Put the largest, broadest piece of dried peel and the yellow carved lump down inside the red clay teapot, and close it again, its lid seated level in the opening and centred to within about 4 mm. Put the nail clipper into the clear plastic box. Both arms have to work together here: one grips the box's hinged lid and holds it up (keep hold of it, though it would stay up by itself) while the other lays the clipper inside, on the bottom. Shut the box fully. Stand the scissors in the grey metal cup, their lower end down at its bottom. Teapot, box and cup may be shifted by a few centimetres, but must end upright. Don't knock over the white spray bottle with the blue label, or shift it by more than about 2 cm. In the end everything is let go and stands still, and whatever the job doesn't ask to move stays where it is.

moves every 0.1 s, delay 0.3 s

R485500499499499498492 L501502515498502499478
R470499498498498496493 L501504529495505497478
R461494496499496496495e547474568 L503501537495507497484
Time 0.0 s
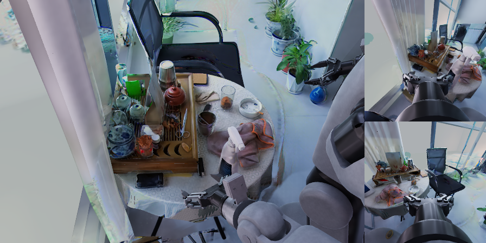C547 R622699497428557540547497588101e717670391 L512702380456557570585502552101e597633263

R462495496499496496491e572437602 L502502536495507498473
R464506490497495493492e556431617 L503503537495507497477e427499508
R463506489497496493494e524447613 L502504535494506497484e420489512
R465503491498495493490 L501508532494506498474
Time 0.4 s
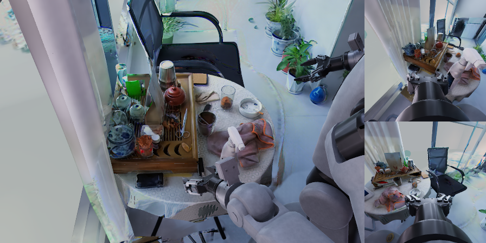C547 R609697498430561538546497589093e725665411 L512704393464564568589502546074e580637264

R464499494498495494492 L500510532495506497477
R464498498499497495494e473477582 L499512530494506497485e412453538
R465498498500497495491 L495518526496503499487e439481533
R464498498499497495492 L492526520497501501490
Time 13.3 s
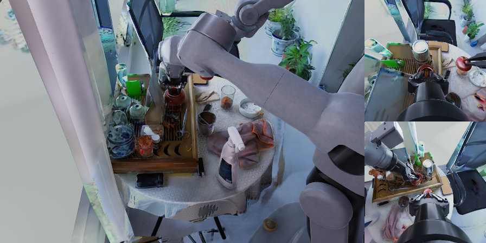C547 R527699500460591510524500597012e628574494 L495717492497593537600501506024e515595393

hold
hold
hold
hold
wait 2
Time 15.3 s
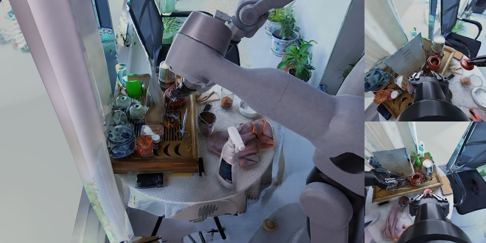C547 R527699501460591510524500597012e628574494 L495707467464584540579505561032e509585371

L502505485503491501500
L503509482502491500500
L503508485501492500500e494515493
L502505491500496500500e495513493
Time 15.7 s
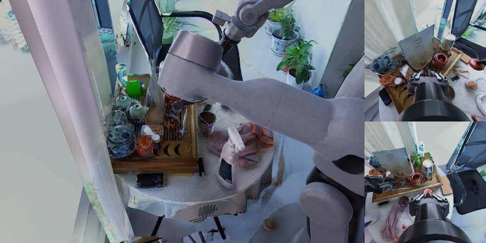C547 R527699501460591510524500597012e628574494 L496711459457582537569504572032e506590367

L503504495501496500500
L501503494502494501500
L503506493501494500500
L503506494501495500500
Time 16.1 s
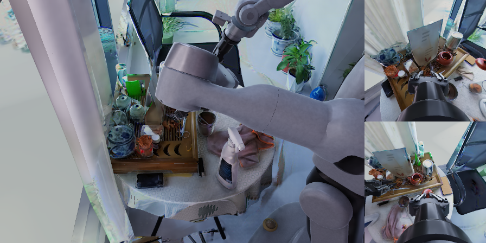C547 R527699501460591510524500597012e628574494 L496712455452581534562503578032e504594366

L502505495502495501500e497513498
L503505494501495501500e496514497
L503504495501496500500
L501501498
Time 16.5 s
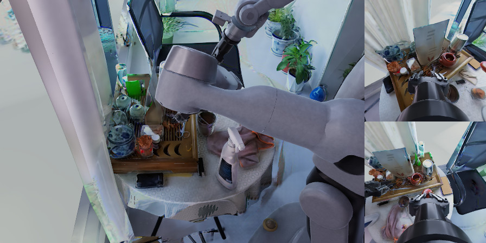C547 R527699501460591510524500597012e628574494 L496714453448579532555502583032e504596366

L501501498
hold
hold
hold
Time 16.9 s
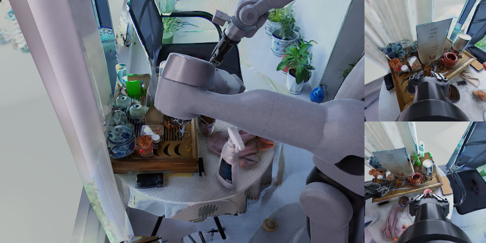C547 R527699501460591510524500597012e628574494 L496715452447579531552502585032e503599366

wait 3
L491506505497501495500
L484510509495501491500
L478506509497499494500
L484507507497500496500e497514495
L489508505497500496500e497517495
L488506505498499496500
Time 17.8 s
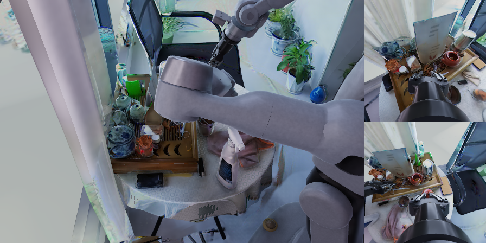C547 R527699501460591510524500597012e628574494 L492718454455585528554501584032e503601365

L491504505499500497500
L493504504499500498500
L497505503e498513498
L498505503e498515497
